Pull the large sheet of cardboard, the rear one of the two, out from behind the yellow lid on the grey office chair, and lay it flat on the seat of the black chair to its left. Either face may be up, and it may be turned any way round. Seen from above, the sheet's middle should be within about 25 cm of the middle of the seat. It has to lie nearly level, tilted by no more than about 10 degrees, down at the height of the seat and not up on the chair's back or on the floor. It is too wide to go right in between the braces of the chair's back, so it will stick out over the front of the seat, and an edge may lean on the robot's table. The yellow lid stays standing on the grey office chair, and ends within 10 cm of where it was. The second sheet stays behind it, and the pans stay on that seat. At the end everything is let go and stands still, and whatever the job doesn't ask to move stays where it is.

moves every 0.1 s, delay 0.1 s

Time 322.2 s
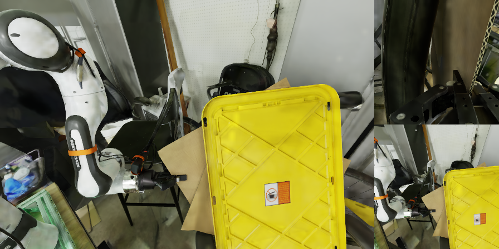C535 R490628340600501505505457410003e409509346

R496473489508493489497
R495473490507493490497
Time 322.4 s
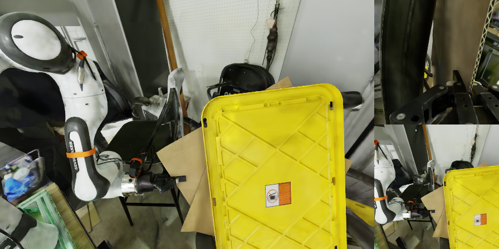C535 R490627338600499507506459409003e409510347

R497475494506494491497
R499478497505495492497
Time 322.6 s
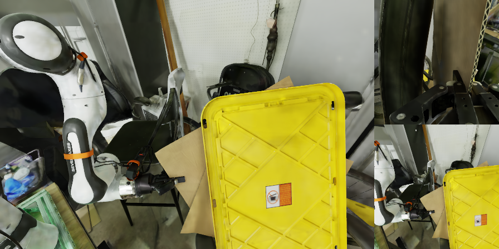C535 R489626337600497509507460408003e409510347

R501481499504496493497
R502482500504496493497
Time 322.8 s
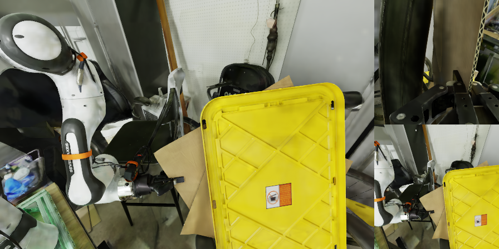C535 R488625336599496510507461408003e409510347

R502483500504497493497
R503483499504497493497
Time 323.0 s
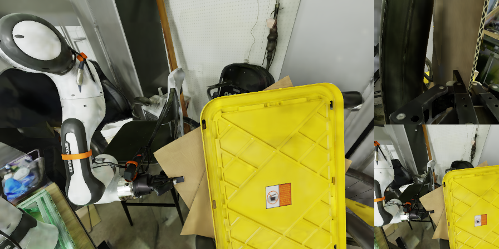C535 R488625336599495510507461408003e409510347

R502486499503497495497
R501490499502498496497
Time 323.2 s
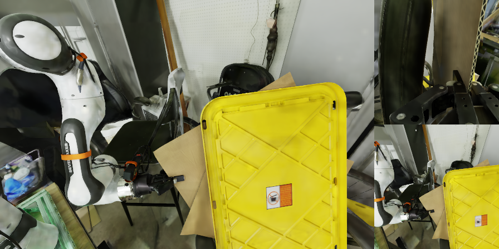C535 R489623336599492511507462408003e408510347

R500495500
hold
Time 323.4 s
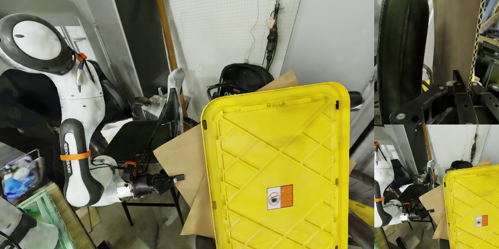C535 R489621336599490512508463407003e408510348

hold
hold
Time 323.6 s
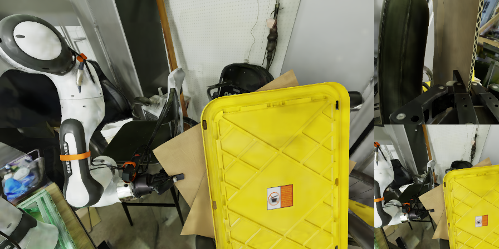C535 R489620336599489513508464407003e408511348

hold
hold
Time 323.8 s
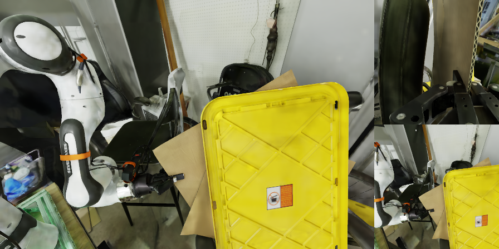C535 R489620336599489513508464407003e408511348

hold
R497496498
R493491497501500500497
R487483498
R482476500
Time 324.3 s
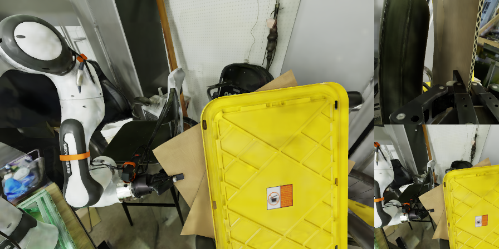C535 R488620336599489513508463407003e407510348

R480466505
R479459509501502502497
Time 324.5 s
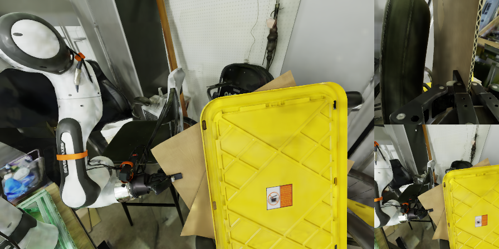C535 R486619336598489514510463407003e406509348

R480451516500504503497
R481448520498505505497
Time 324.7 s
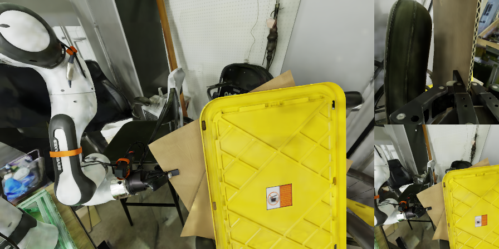C535 R484614338598489515511464407003e403504346

R481445525498507507497
R480442529498508508497
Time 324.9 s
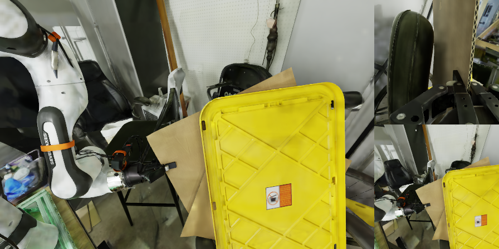C535 R482608342598490515510464407003e399497340

R478439531498509510497
R476437533497509511497
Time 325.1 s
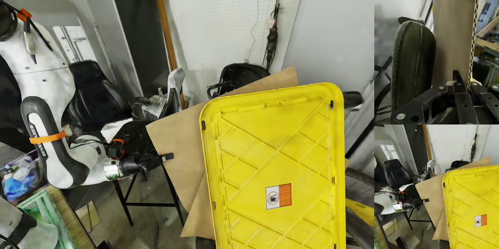C535 R480601347599492511508464407003e394488332

R473437533497508512497
R471437533497508512497
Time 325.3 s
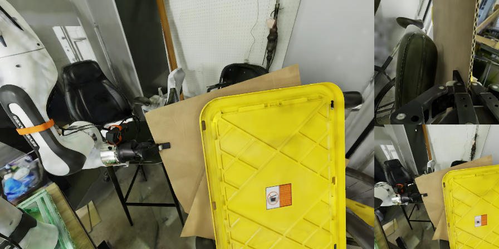C535 R477593352600496507505464407003e389480322

R468438532497507512497
R466439532497506512497
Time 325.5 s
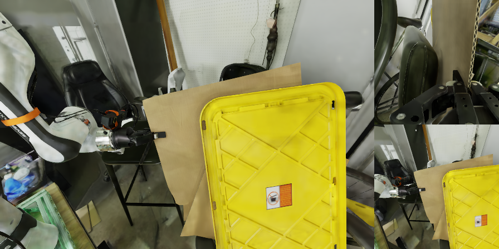C535 R474585357600501502503463407003e384475311

R464441532497505512497
R462442532498504512497
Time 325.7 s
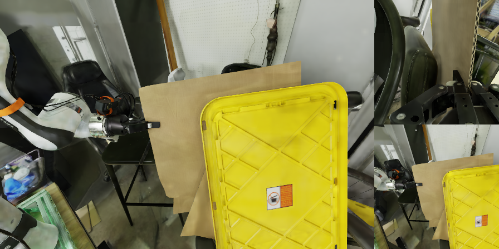C535 R469576361600506498500463407003e380472301

R458443530498503512497
R455445529498502512497
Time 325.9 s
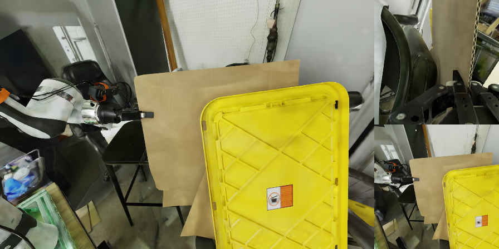C535 R464569365599511494499463407003e377471293

R451447527498501511497
R448448524498500510497
